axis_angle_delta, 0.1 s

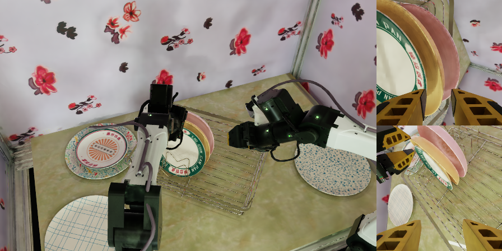R 322 -71 247, 55 46 -70, 2 -84 -54, 43. L 475 39 217, 54 -49 -68, 50 -46 73, 27. Camera -196 262 964, 64 -24 -73, -35 -94 0

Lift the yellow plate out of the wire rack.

right position: -0.4 -0.2 0.3; rotation: -0.16 -0.88 -0.44 6.8; gripper: 4.2
left position: 1.4 -1.3 -0.9; rotation: -0.59 -0.41 -0.70 1.2; gripper: 2.8
